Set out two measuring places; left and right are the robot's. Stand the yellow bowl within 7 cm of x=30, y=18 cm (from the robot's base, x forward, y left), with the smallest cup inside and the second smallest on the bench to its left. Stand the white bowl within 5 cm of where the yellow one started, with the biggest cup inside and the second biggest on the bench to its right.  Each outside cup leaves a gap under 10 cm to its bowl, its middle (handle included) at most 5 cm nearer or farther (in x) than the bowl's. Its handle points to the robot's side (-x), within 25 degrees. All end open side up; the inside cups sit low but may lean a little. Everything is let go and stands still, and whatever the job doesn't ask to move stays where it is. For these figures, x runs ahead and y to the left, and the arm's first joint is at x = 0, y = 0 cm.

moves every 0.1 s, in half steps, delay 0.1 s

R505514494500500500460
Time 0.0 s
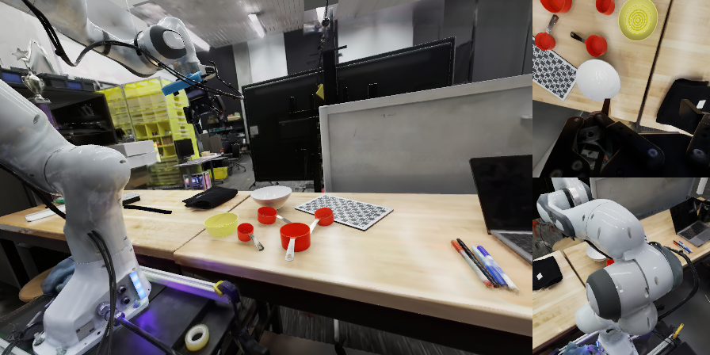C513 R452501445518598510405514527089e383437332

R507526487500500502460
R519564470499496508460
R529594455499494514468
R541630438496488522477
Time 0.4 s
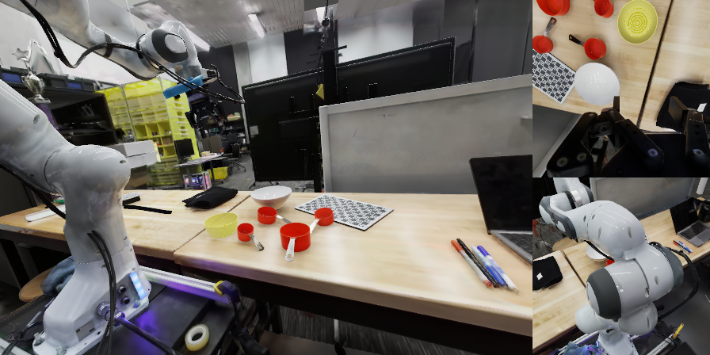C513 R453508442514599509404512527058e384437332

R544652428495486528486
R546664424497484534495
R544668426496482536500
R544670428498482536500
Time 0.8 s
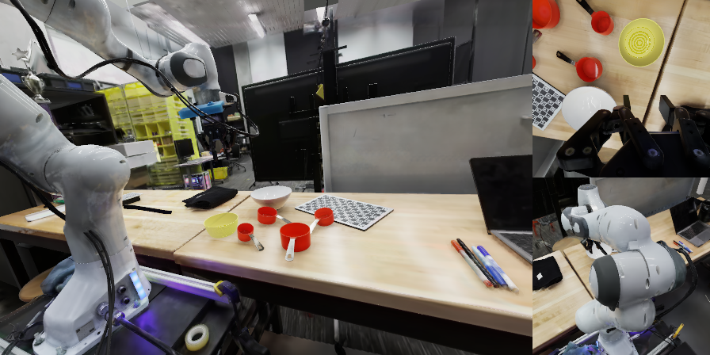C513 R460532430498600506402497520044e390435335

R543670432498482536500
R538658442499486532500
R535648451497488526500
R523614474498490516500
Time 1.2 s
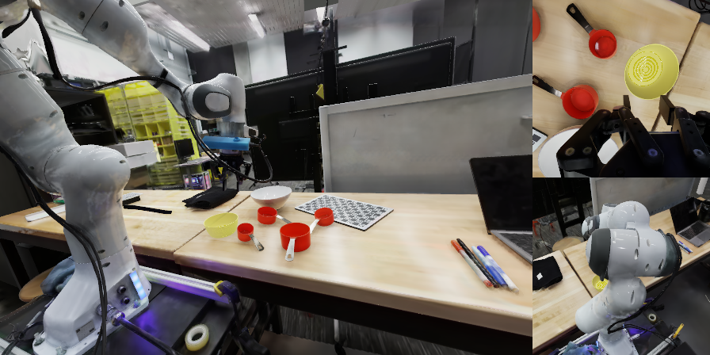C513 R465556418481598504403480513044e399433346

R513586491499492508500
R506548503
R503520508
R503502508
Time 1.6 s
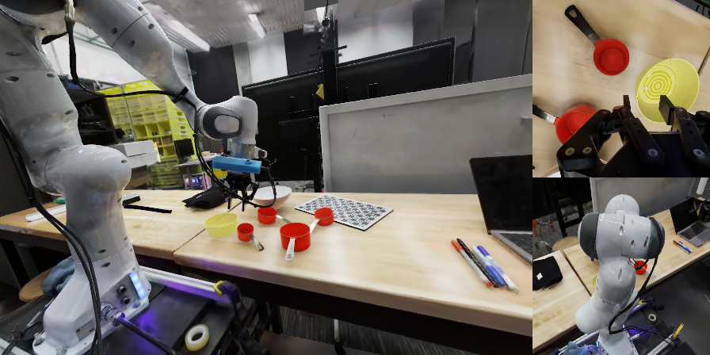C513 R466567416477597501403477511044e406432356

R505494509
R505494507
R505494507
R504494504
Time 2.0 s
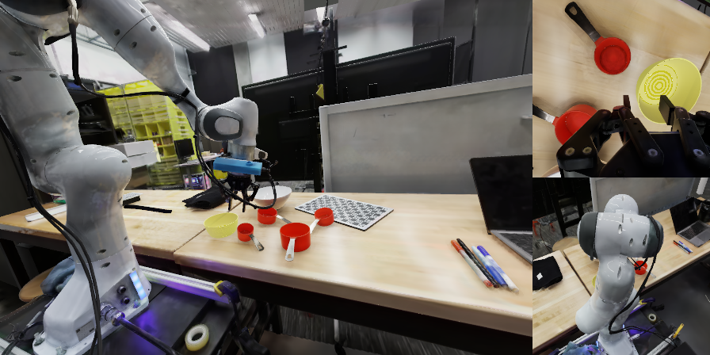C513 R467567417477597502403477510044e406432356

R502494504
R498496502
hold
hold
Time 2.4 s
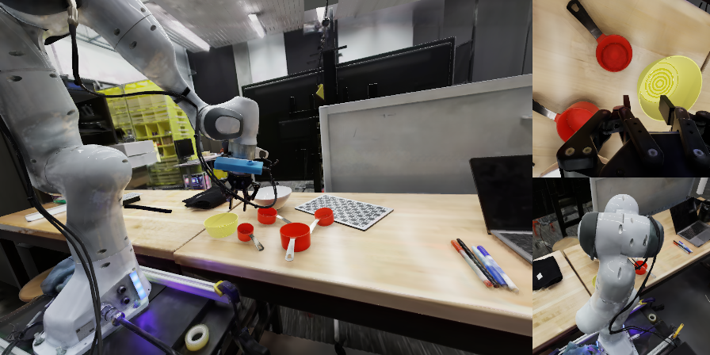C513 R467567417477597503403477510044e406432356

hold
hold
R496500498
R496502498
R496502498
R496502498
R496502498
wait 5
R500512502
R498524504
R494548503
R493570505
R496574504
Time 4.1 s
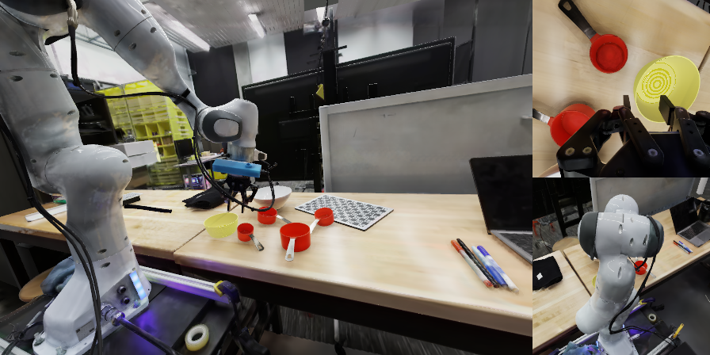C513 R464570418476597505404475511044e407432358

R500572502
R506556501496498496500
R510544501496498496500
R512532501
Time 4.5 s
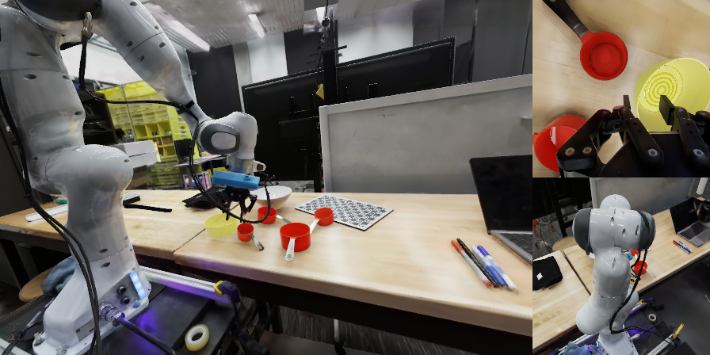C513 R462578418475597504404475511044e409432364

R512526501
R512520501498498496460
R512516501500498496460
R512512501500498496460
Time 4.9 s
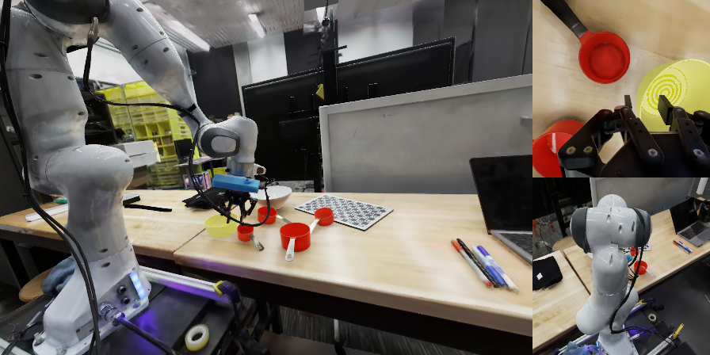C513 R462580418475597503404475511032e410432367

R512512501500498496469
R512510501500498496478
R512510501498498496487
R510510499
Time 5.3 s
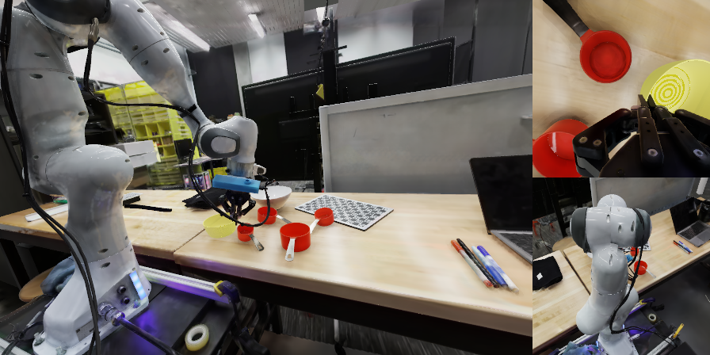C513 R463580418476597504404475511004e410432367

R510510499
R510510499
R508510499
R508510499
R508510499
R508510499
R508496499
R508484499
R508452499
R508420499
R504410498
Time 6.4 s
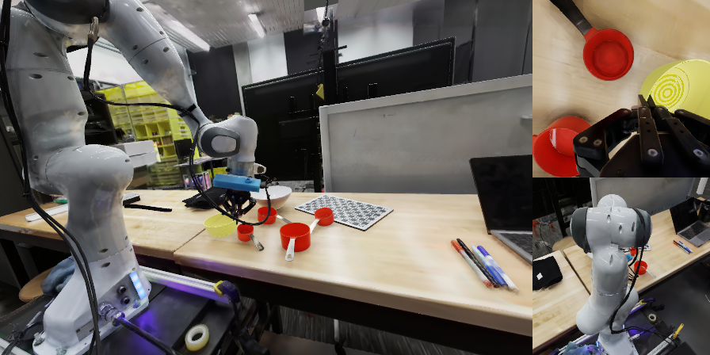C513 R464578418477597503403477509004e409432364

R500408496
R499430492
R497454490
R497472490
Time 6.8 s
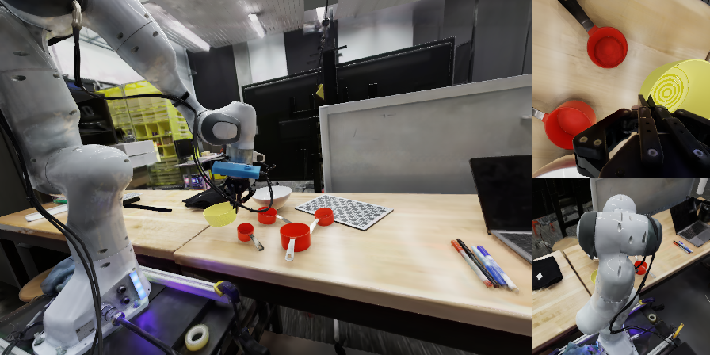C513 R464568419477597505403477509004e407432357

R495482487494502499496
R495484487494502499496
R495484487494502499496
R497486490
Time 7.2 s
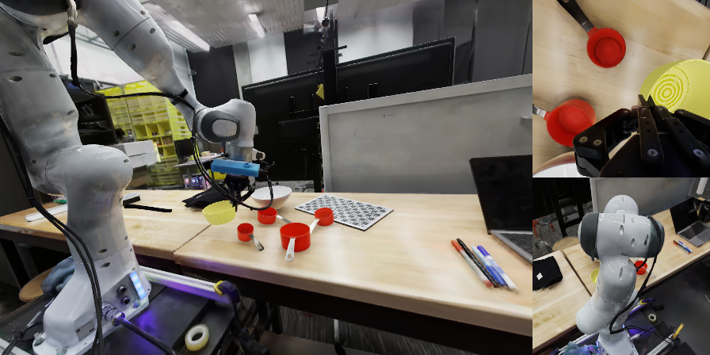C513 R464568419477597504403477510004e406432355

R499488494
R498492498
hold
hold
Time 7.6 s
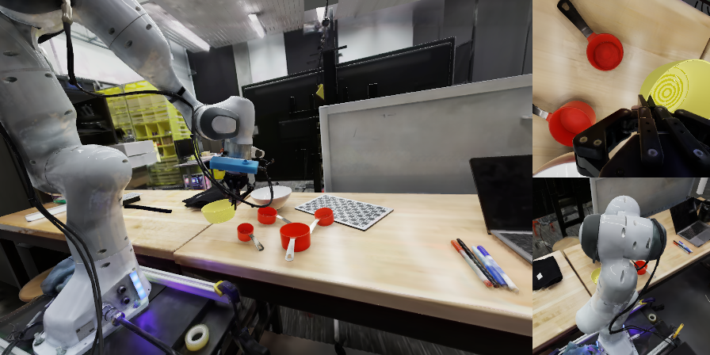C513 R464566418477597503403477510004e405432354

hold
R500504500
R500504500
R500504500
R500504500
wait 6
R491498505
R481494510
R447492523
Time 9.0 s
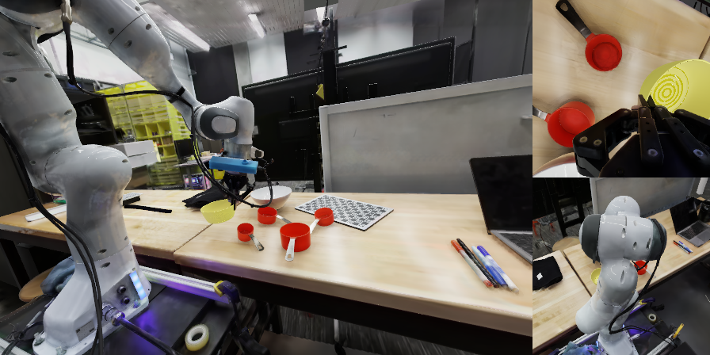C513 R463566418477597503403477510004e404432353

R416490532
R379488546
R354486555504502500496
R339486560506502501496
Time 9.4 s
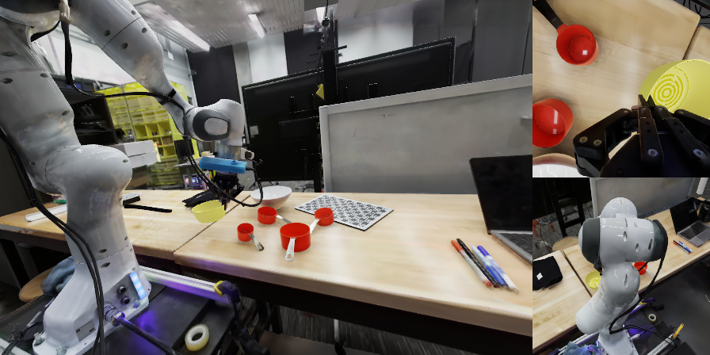C513 R449566423476597499403477510004e402432351

R333488563508502501496
R330490565510504503496
R330492565510504503496
R333498563508504503496
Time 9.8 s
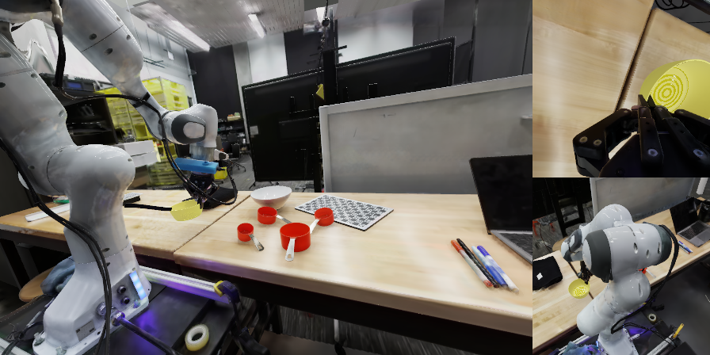C513 R424565433476597500403476509004e399432346

R335504563508504503496
R343518560506506503496
R354528555506506503496
R393546541504504502496
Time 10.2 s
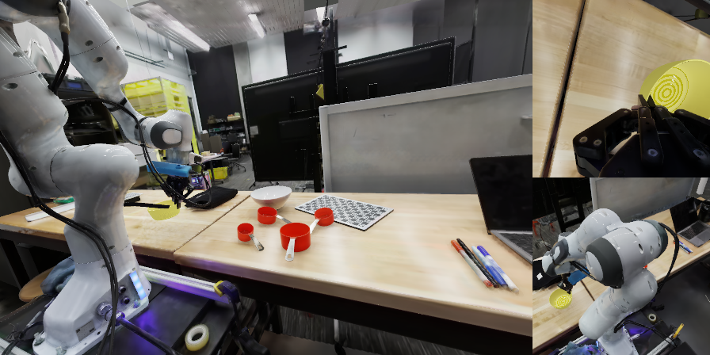C513 R400566442475597502404475508004e399432348

R428562531
R466564519
R489560513
R499546510
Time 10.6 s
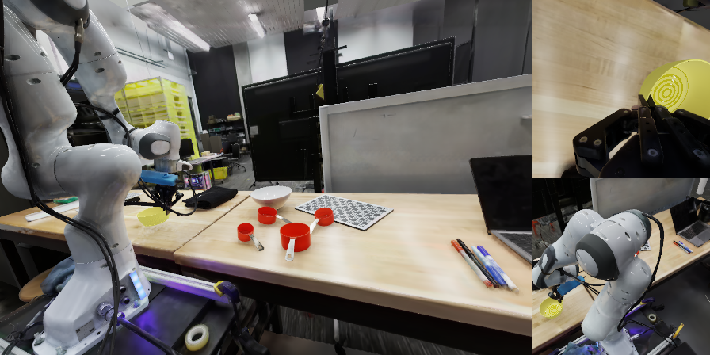C513 R390574444475597503404475510004e399431357

R503534510
R503522510
R503514512
R501506514
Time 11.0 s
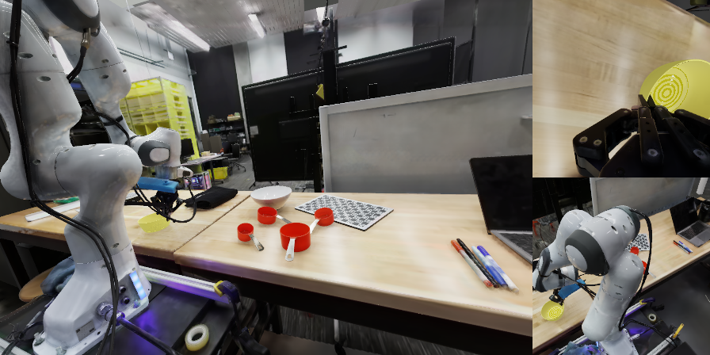C513 R390579444475597502404475510004e399431363

R501506512
R503506510
R503504510
R503504510
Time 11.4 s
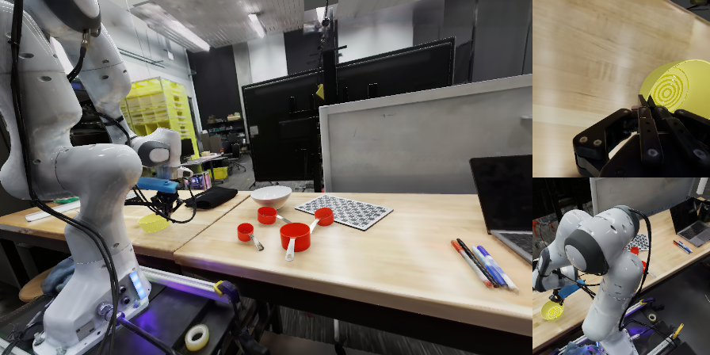C513 R390579444475597503404475510004e399431364

R503504508
R501504506
R502504504
hold
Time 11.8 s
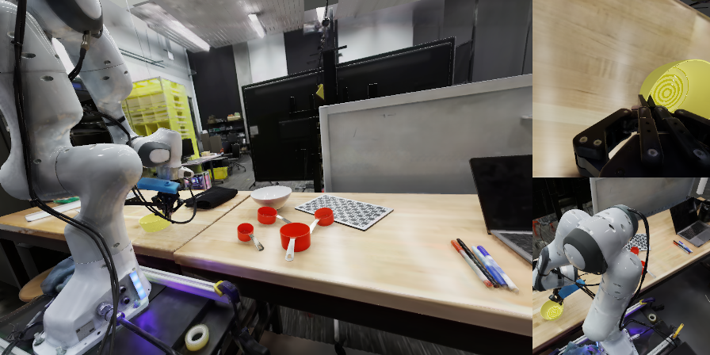C513 R390579446474597504404474509004e399431364

hold
hold
hold
hold
R502502498500502500536
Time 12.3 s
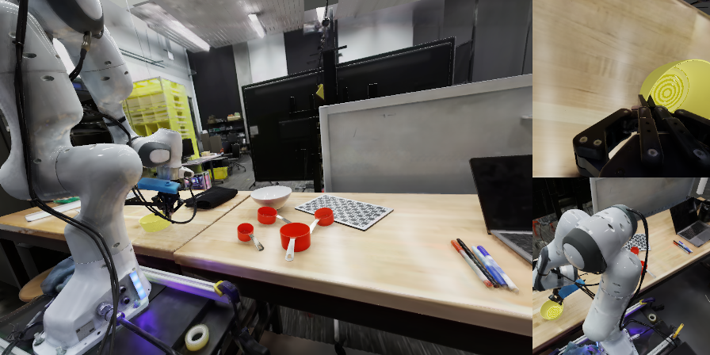C513 R390579446474597504404474509004e399431365

R500500498500502500536
R500500498500500500534
R498498498500500502525
R496494500500500502516
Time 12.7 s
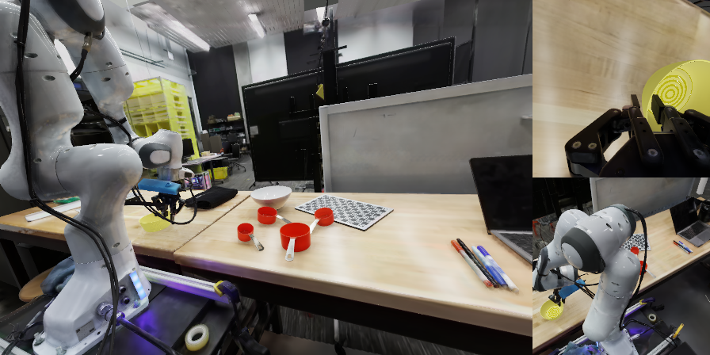C513 R391580446475597503404475510032e399431366

R496492500500500502508
R496492500
R496492500
R496492500
R496494500
R496494498
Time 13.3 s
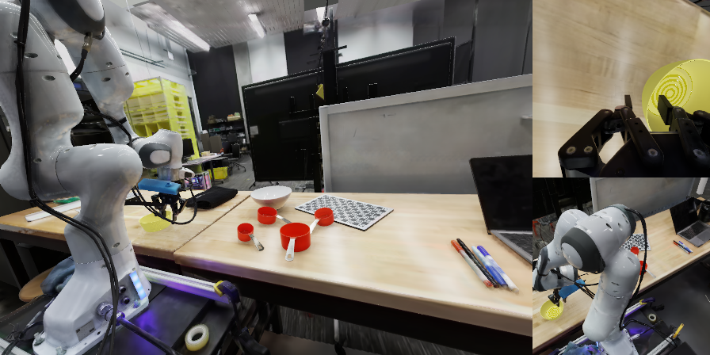C513 R391580446475597504404475510040e399431366

R496496498
R498498498
R502488498
R506478499
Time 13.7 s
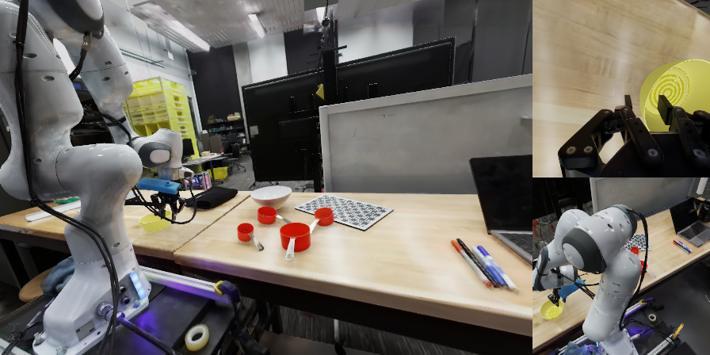C513 R390579446474596503404474510040e399431364

R516454498
R526432497
R552424483502500496540
R574422469505496494540
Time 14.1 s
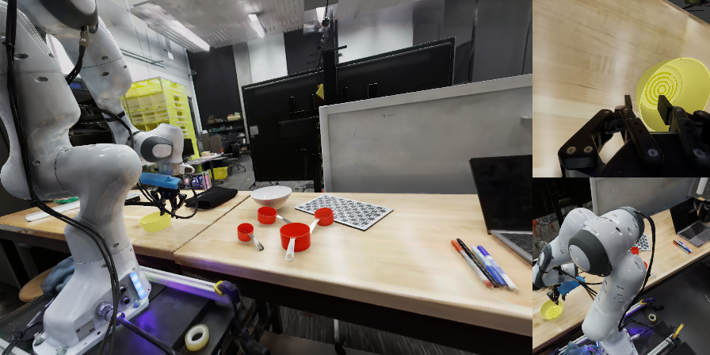C513 R392572446473596503404473508043e399431356

R608436447509486491540
R632450429513478489531
R646466414515470488523
R648478407518464486514
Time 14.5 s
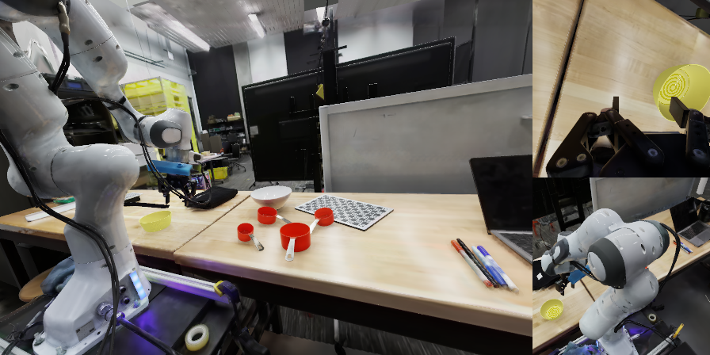C513 R411563439476597505403476498077e398433341

R647486405518462486505
R644490406518460484500
R644494406516460484500
R644496406516458484500
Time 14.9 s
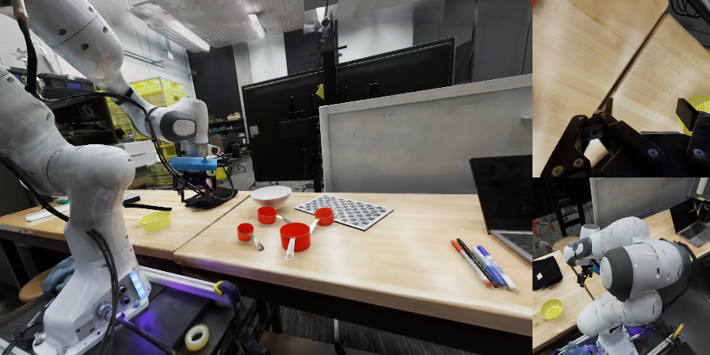C513 R434560425481598510404483478083e394437330

R646498407514458483500
R648498409512458481500
R650502409510460481500
R652506411508462481500
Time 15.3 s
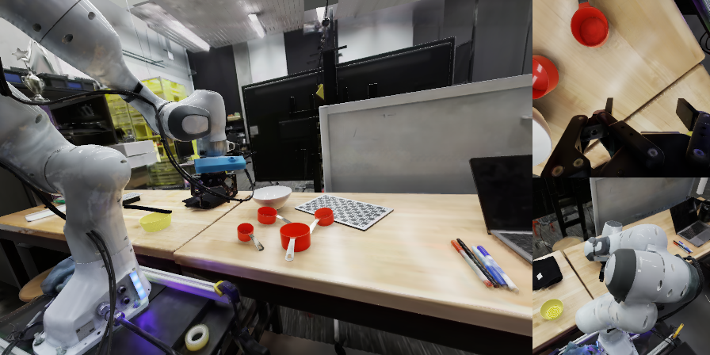C513 R454560411486598515409493458083e393439326

R637518422504470484500
R624530432499478486500
R589540457497486490500
R561544478493490489500
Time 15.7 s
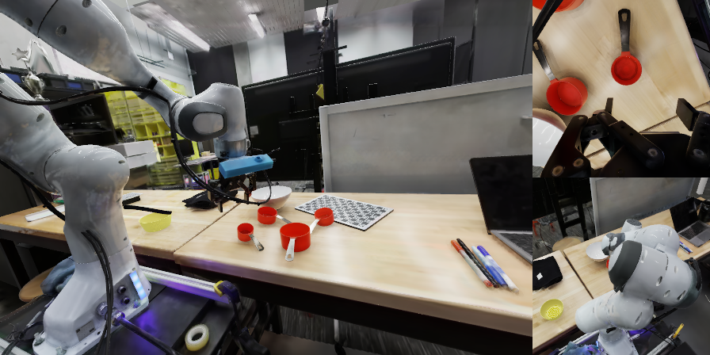C513 R470562400487597518414499448083e395438327

R539536496493494491500
R528524503495496491500
R526512503497496494500
R526506503499498494500
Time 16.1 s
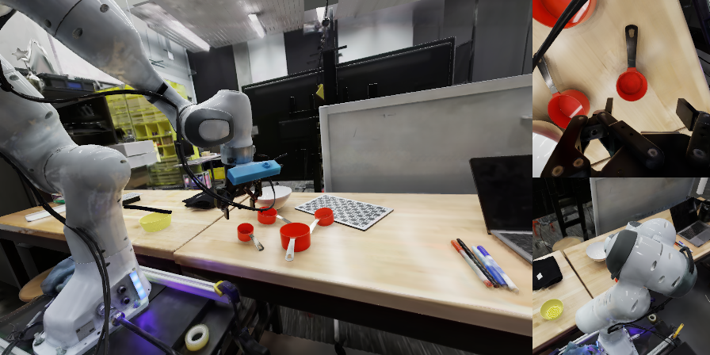C513 R472566399488598516415498447083e399437331

R526502503499498494500
R524502504499498494500
R518504504499498494500
R512504503
